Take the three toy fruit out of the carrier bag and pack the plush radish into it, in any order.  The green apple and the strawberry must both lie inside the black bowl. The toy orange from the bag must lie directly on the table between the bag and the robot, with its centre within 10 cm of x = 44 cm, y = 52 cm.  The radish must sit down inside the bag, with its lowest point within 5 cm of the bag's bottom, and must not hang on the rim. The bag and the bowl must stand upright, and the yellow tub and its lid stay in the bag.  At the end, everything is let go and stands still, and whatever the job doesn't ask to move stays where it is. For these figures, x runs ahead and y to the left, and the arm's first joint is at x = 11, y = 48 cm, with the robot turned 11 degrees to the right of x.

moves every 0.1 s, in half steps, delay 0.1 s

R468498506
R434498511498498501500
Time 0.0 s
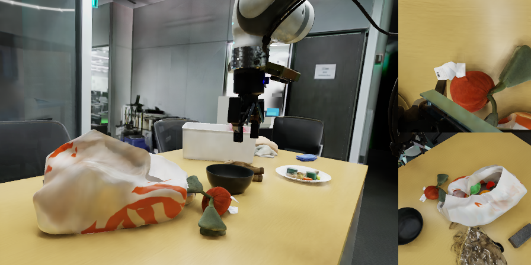C508 R529531400506600497442501418088e604436318

R387494520496496501500
R349492526492494501500
R326492534492494501500
R315494539491494499500
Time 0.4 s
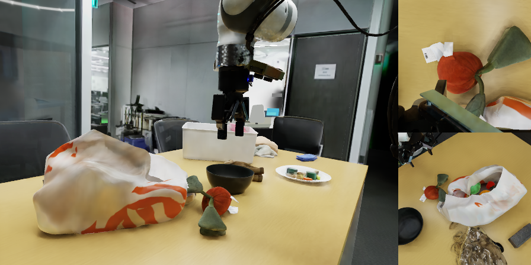C508 R516530402504600496445499417088e598435323

R316496541489496499500
R316494541489496497500
R319494538489496497500
R320492535488496495500
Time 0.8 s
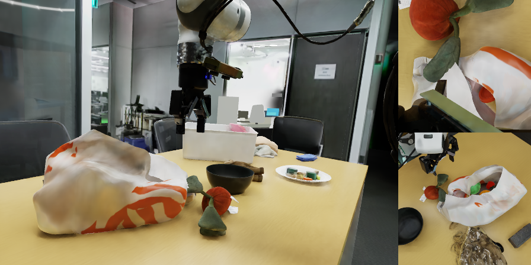C508 R491530406502600494448496415088e580437336

R329506524486496496500
R337520515486496496500
R356542505485498494500
R372556495485500494500
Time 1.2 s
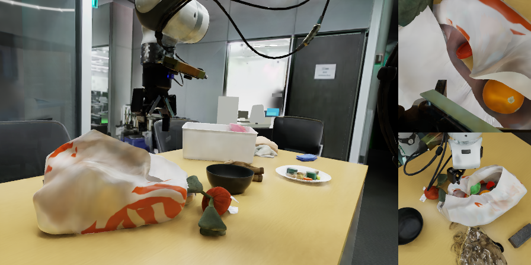C508 R466533409502599489452492413088e561445348

R393566487485502494500
R405568480485502494500
R436544485488502495500
R460518492492502496500
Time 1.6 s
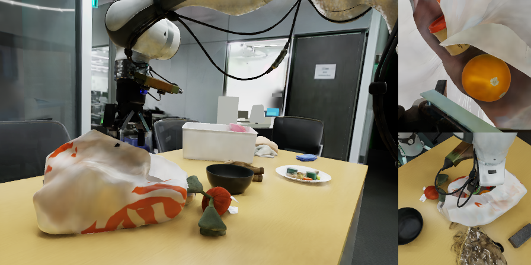C508 R453543407504599484452488413088e551452354

R479496499495504497500
R489482499
R494480496
R496484495
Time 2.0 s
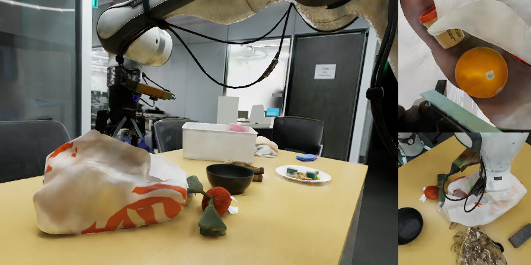C508 R450545407504598482451487414088e547456356

R497490497
R497496499
hold
R497504499
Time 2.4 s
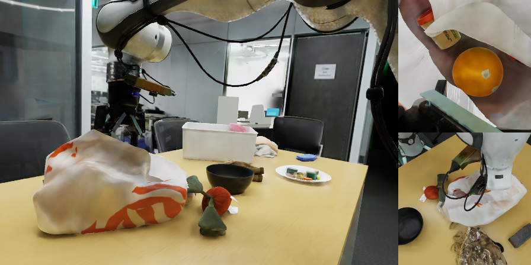C508 R450543406505598481450486414088e547456356

hold
hold
hold
hold
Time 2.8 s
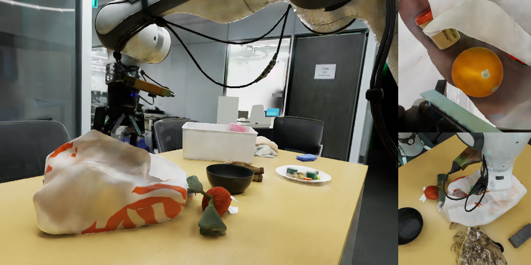C508 R449544406505598481450486414088e546457357

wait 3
R496530506497506503500
R487562513494514508500
R482596516491518511500
R480622521492520513500
R487628511493516511500
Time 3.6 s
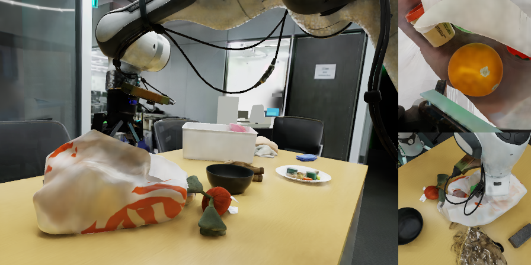C508 R447553407500597477445481419088e544460358

R492624501496512508500
R495600491499506504500
R496578487
R495562485
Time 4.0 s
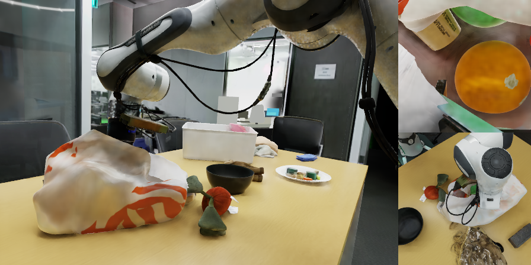C508 R446570407498597474442478422088e541464361

R494554483
R498538486
R499524492
R501512496
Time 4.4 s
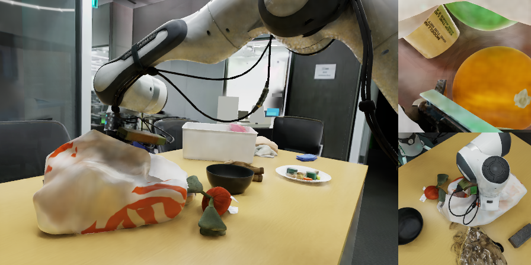C508 R445576405498597474442478422088e540466362

R499506498502502506500
R499504498
R501504497
R505504496
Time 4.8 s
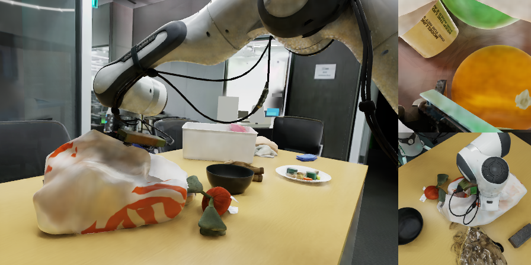C508 R445577405497597475442478422088e540466362

R507500496
R508496498
R506492500
R504492501
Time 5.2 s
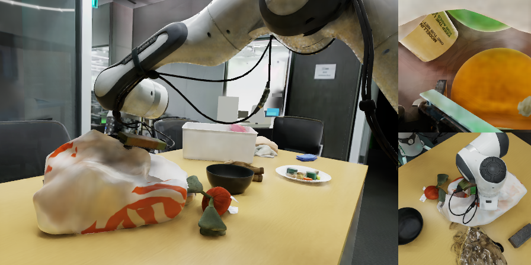C508 R445577405496597475441478422088e540465362

R503496501
hold
hold
R497504499
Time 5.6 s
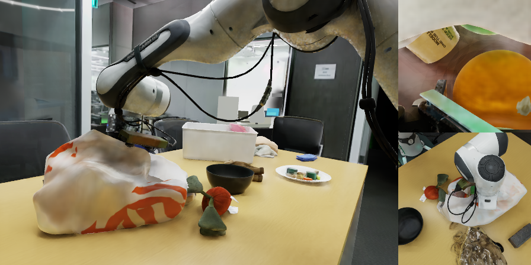C508 R446576405496597475441477422088e541464361

R496502501
R496502501
R497502503
R497502503
R497502503
R497502503
R497502503
R497502503
R497502503
R497502503
R497502503500500500460
R497500503500500500460
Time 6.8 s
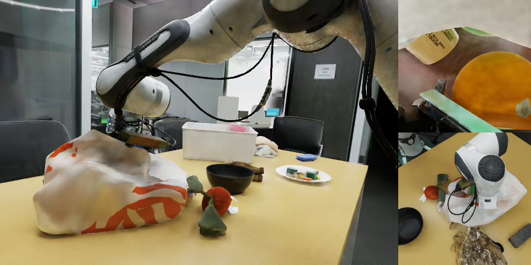C508 R446576404496597475442477422087e541464361

R497500503500500500460
R499498503500500500460
R502466508500500500460
R507434515500500500460
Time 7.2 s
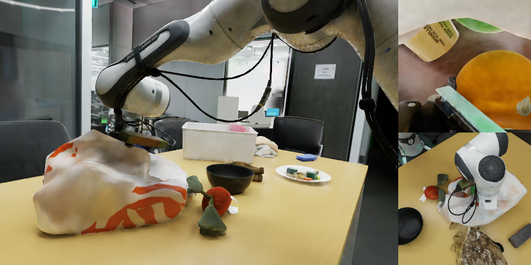C508 R445576405495597475442477422071e541464361

R526390517499500498460
R549356514
R574332507505492496490
R593322501512484498490
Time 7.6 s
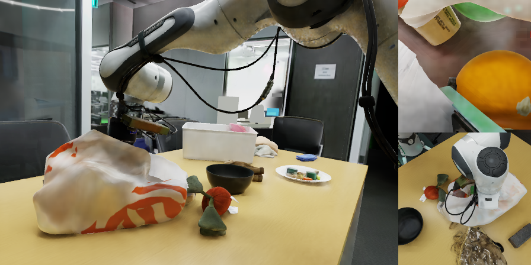C508 R446564408494597475442477422071e544461360

R612330489520470498490
R630344474528458497490
R651394434528442497490
R665438400527430498490
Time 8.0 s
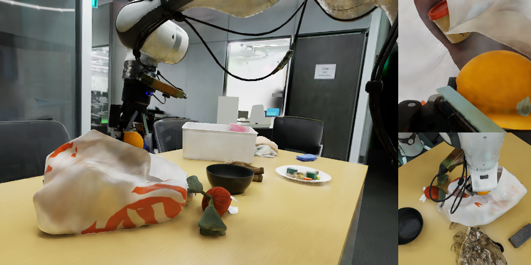C508 R458537410495599485458484411071e558448351

R669488367522424497490
R664520352519422500490
R662538346518422503490
R661544349518422503490
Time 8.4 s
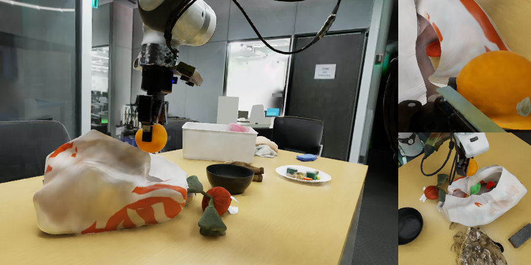C508 R476535392499600490495490401071e575438337

R657552356518424503490
R653558364518428503490
R636570382516440503490
R621580400514450504490
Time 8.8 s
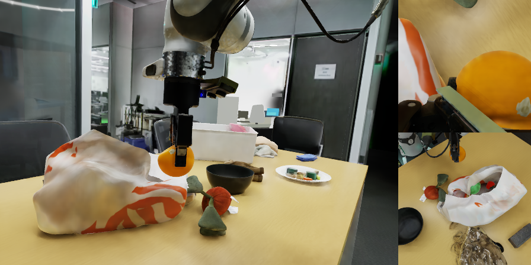C508 R493543372501600494530494405071e591435325

R602594420511460503490
R590604433511468503490
R576610444509474503490
R569612448509478501490
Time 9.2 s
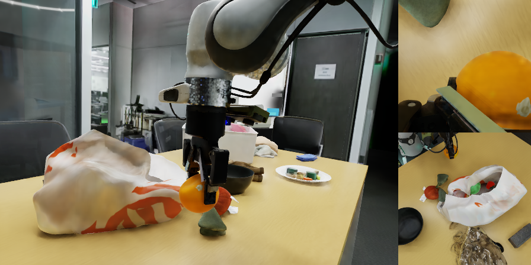C508 R503554362501600496545496411071e599435320

R556598459507484502490
R543584469506488500490
R530574482504492501490
R520570491504494501490
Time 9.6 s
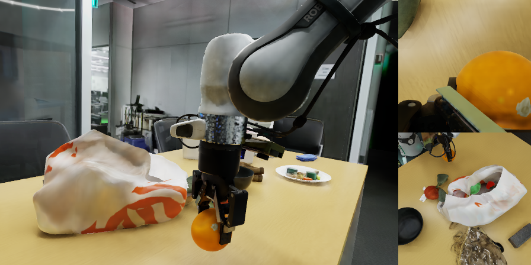C508 R510569356500600498551498414071e598435321

R515552495504494501490
R513534496504496499490
R511518496
R511508496
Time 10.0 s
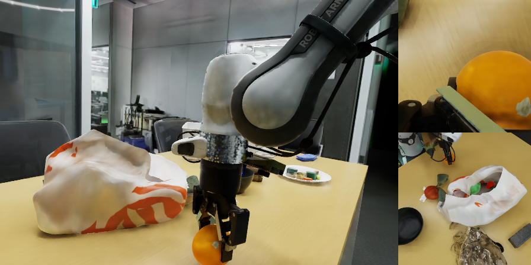C508 R510575356500600498551498414071e594435323

R510504499504496501490
R510504499504496501490
R511504496
R511504496
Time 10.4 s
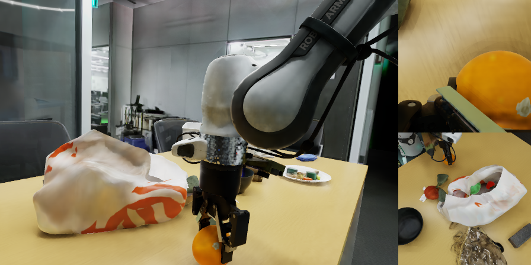C508 R510575356500600499553499415071e593435323

R509500495
R505498496
R501494497
R499494498
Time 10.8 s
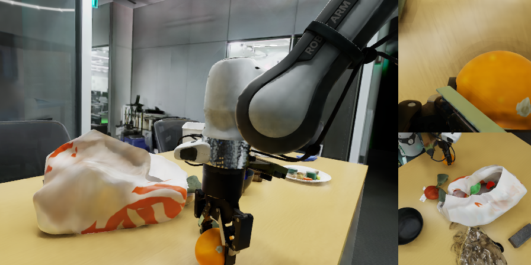C508 R511576356500600499553499416071e594435323

R500496500
hold
hold
hold
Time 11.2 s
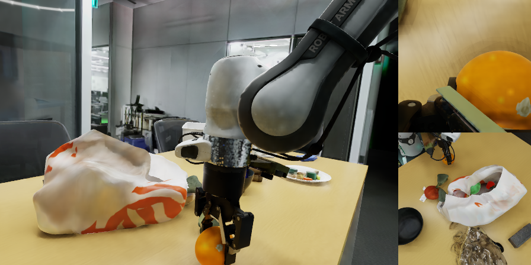C508 R511575356500600500553500415071e595435322

hold
R500500500499500498517
R500500500499500498517
R500498500499500498517
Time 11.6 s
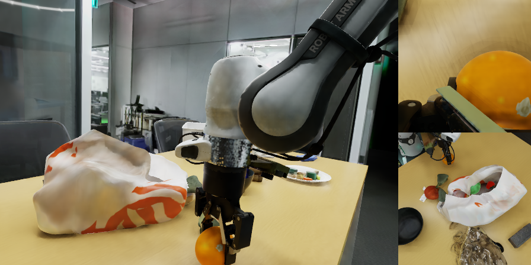C508 R511575356500600500553500415073e595435322

R500496500499500498512
R500458500
R500420500
R492368507500496500500
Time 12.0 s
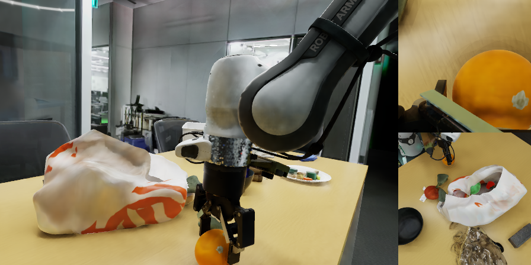C508 R512574356500600500553500415088e597435321

R483332514500490500500
R458326539499472503500
R439334564498456501500
R414364591496440499500
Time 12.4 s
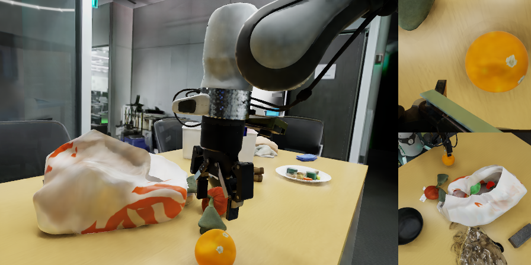C508 R508553358499600502558502419088e607436316

R396392607492430494500
R380426621487422492500
R366452630484416488500
R355474637481412487500
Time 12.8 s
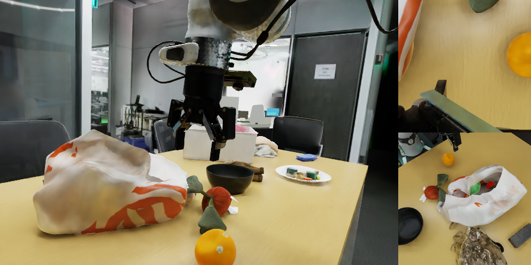C508 R494532374497600500584503446088e600436323

R348486642481410487500
R343500637476410491500
R339510632472408492500
R352542609468418493500
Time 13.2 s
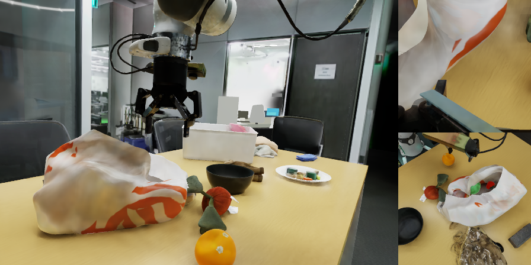C508 R478529391502600495598497481088e579437335

R367572589467428494500
R392602562465444495500
R413618543465456495500
R437588527472470497500
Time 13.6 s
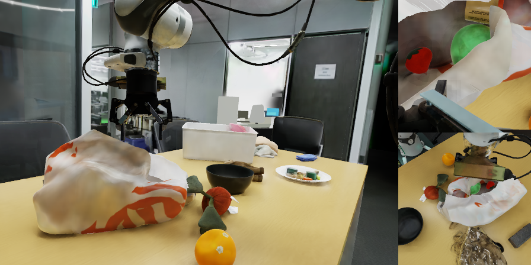C508 R462540402510598482598493516088e555448348

R457552516481482500500
R470518510486488502500
R480496504489492504500
R486492502489494506500
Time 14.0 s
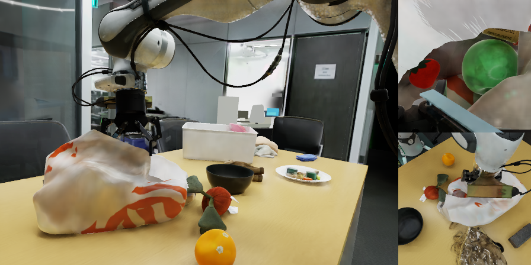C508 R458548404513597479597492522088e546455353

R490498503491496505500
R493506504492496502500
R495510504
R494510502
